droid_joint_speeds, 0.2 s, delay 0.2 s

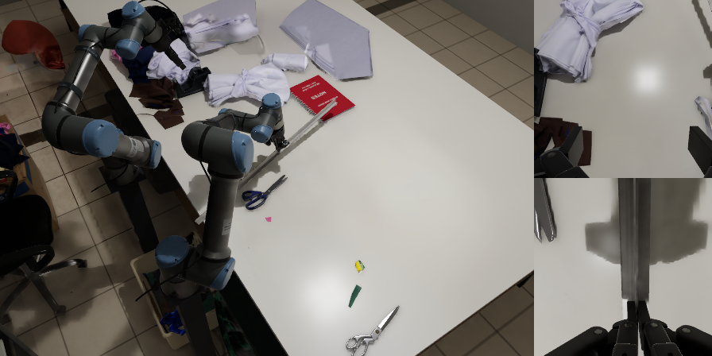R joints -51 -123 -90 -50 86 -155, 636 18 75, 15 3 -99, -23 97 -1, 4. L joints -45 -54 -111 -86 71 41, 371 363 418, 46 -2 -89, 0 -100 2, 88. Camera -142 -1137 1566, 33 54 -77, 85 -53 0

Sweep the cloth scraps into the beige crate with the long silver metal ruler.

[-0.02, 0.08, 0.07, -0.13, 0.01, 0.07, 1.00, 0.00, 0.00, 0.00, 0.00, 0.00, 0.00, 0.00]
